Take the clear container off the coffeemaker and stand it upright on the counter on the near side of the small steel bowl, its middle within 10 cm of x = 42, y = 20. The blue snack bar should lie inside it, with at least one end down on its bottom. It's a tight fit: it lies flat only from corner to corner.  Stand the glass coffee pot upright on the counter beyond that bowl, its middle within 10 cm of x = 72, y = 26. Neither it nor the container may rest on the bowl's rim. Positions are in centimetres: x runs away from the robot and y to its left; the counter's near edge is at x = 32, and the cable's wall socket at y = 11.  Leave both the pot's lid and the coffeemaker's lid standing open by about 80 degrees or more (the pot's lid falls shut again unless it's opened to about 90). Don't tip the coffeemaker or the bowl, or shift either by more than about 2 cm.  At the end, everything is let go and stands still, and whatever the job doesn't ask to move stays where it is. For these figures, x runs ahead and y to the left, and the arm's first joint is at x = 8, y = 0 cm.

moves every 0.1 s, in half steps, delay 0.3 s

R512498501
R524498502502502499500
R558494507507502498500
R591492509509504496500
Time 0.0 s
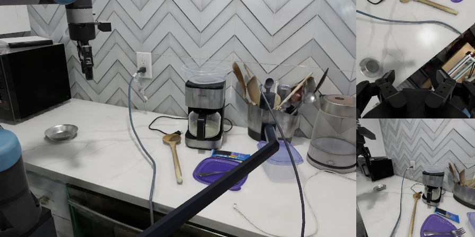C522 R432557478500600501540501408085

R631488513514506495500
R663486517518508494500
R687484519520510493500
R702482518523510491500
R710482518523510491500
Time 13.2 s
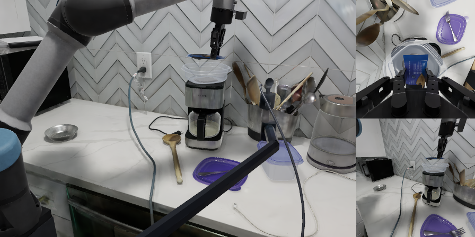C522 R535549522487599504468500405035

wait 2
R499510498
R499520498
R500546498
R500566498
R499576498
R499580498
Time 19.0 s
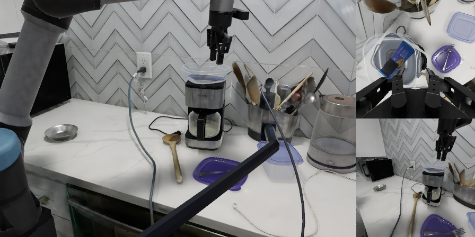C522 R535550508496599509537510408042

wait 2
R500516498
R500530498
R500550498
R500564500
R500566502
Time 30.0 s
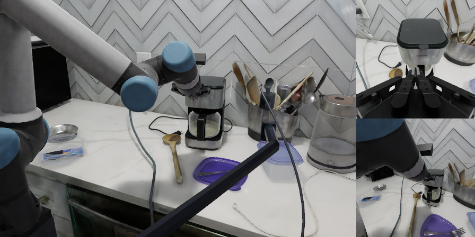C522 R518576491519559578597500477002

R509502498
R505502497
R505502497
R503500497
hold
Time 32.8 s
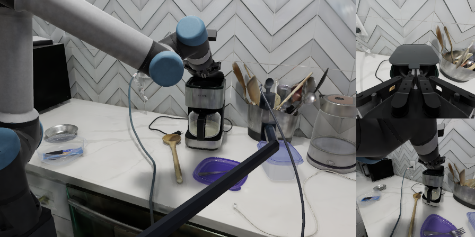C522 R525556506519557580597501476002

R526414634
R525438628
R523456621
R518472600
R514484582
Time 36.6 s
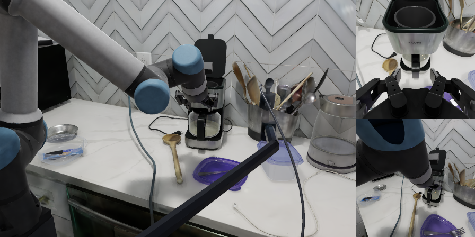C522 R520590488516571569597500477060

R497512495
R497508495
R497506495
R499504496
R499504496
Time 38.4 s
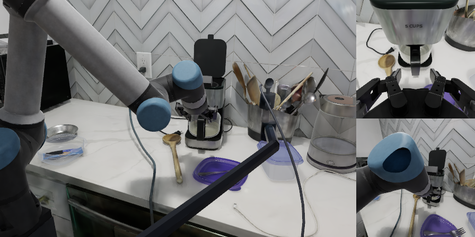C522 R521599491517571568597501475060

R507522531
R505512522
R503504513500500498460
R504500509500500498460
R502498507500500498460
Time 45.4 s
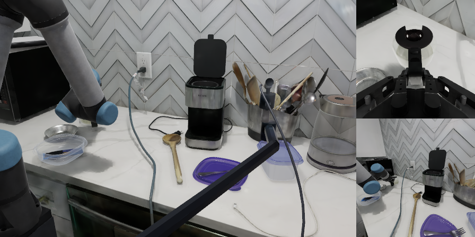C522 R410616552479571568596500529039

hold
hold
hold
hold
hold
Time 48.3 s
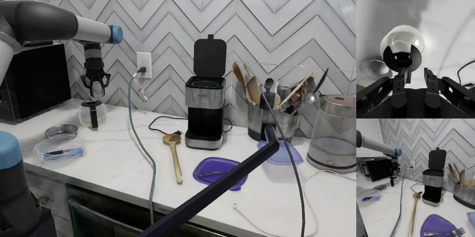C522 R411602574512591460595500530036

hold
hold
hold
hold
hold
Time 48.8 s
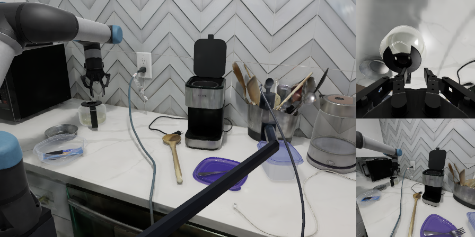C522 R411602574513591460595500530036

R500512502500496500500
R501522504500492500500
R501534504500492500500
R501544504500492502500
R500542502
R500538500
R500528498
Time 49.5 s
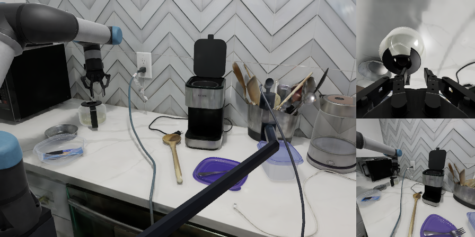C522 R411604575514591460595499532036

R499518498
R499512498
R499508498
R499506498
R499506498
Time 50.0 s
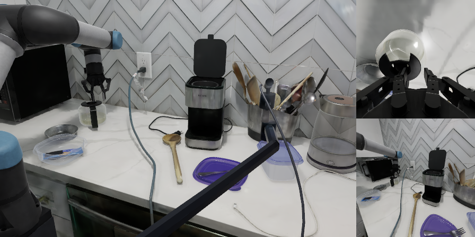C522 R411608576514591461594500534036

R499506498498500500464
R500504498498500500464
R500502498498500500464
hold
R500498500500500500471
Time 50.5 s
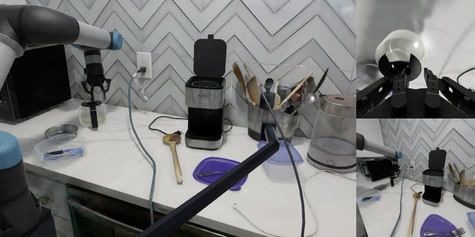C522 R411609575514591460594500534036

R500498500500500500475
R502498500500500500475
R502498500500500500475
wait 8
R500496500508502502490
R500494500514502503490
R500486498531502510490
R500480498547500516490
R500474494562500522490
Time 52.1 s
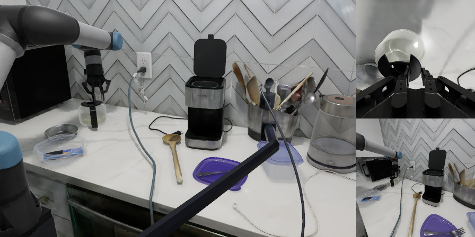C522 R411609575514591461594500534025

R500470492574500525490
R501468488579500528490
R502468484583500529490
R503468480585500530490
R504468476587500530490
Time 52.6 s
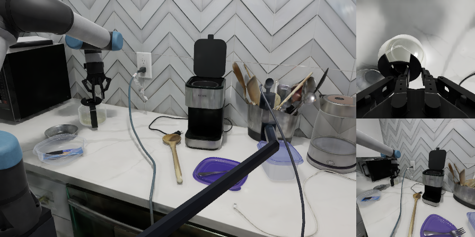C522 R411606575504599488594500533025

R503472472587500530490
R504472468587500530490
R505476464587498530490
R505478462587498530490
R506482460587498530490
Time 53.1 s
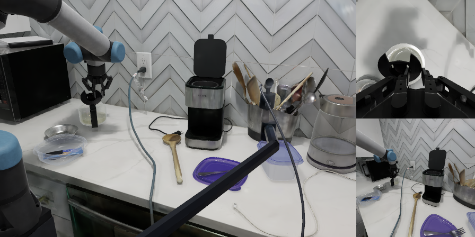C522 R412601573489594533595500533025

R506484458587500530490
R507488456587500530490
R507492456587500530490
R505496458579498528490
R502498459574498527490
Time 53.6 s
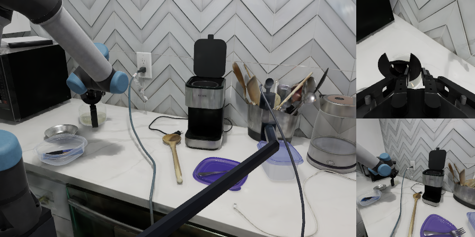C522 R414599569476567570595500533025

R501502463557498521490
R500502469544498515490
R498504477529498509490
R496504484517498506490
R496502491509500504490
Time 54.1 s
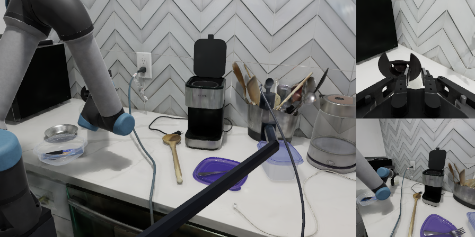C522 R415598565469532590595500533025

R497500495
hold
hold
hold
hold
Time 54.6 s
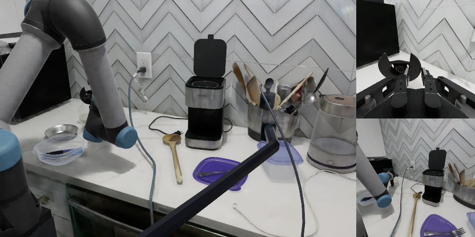C522 R415598563468524592594500533025

hold
hold
R500500500500500500514
R500500500500500500513
R500500500500500500513
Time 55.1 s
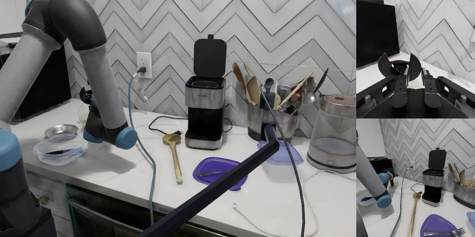C522 R415598563468524592594500533025

R500500500500500500513
R500500500500500500513
hold
hold
hold
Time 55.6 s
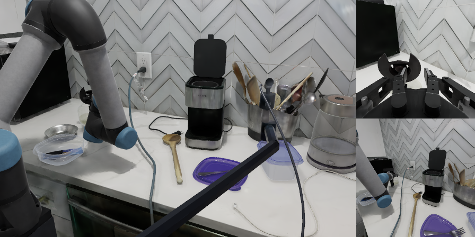C522 R415598563468524592594500533038

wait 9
R503498488
R508494477
R514486460496500499500
R518476447495498497500
R518458445481498493522
R518440445470498488522
R517426449458500485540
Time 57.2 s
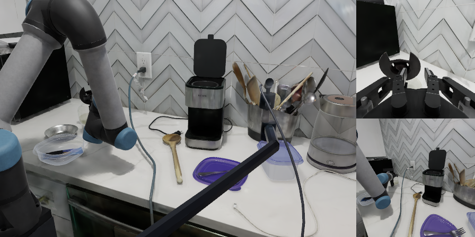C522 R416597560468525592595501533038

R515418450451500481540
R509428457456500485540
R505440464462500486526
R501460473475498492519
R498474485485498494507
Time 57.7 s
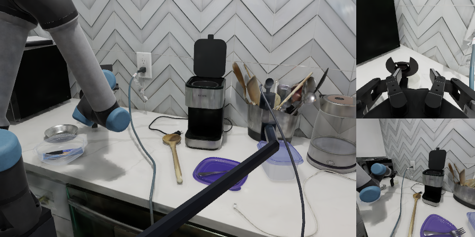C522 R420588553470543585595500533066

R498484493493498496500
R497490497
R498494500
R498494501
R498496501
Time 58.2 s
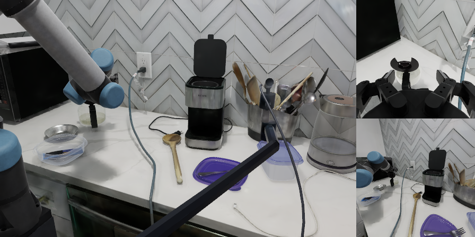C522 R420583549472553580594501533085

R498496501
hold
hold
hold
hold
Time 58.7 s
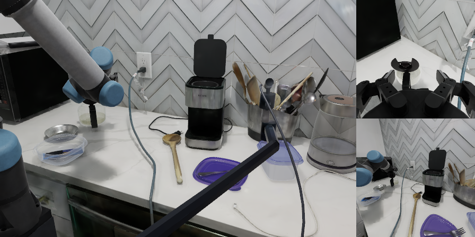C522 R420583549472553580594500533085

hold
hold
hold
hold
hold
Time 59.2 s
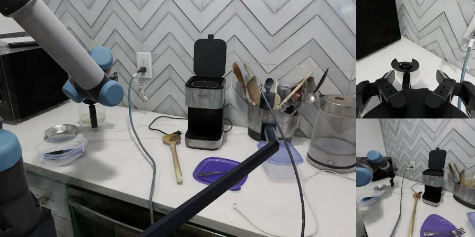C522 R420582549472553580594500533085

hold
hold
hold
hold
hold
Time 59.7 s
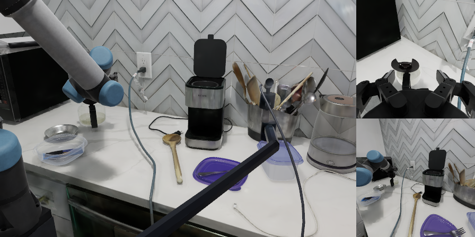C522 R420582549472553580594500533085

hold
hold
hold
hold
hold
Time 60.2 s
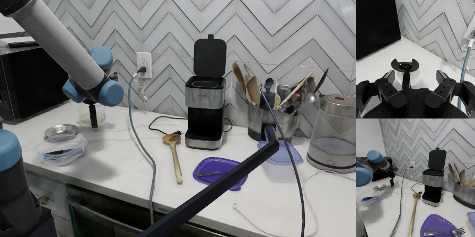C522 R420582549472553580594500533085

done
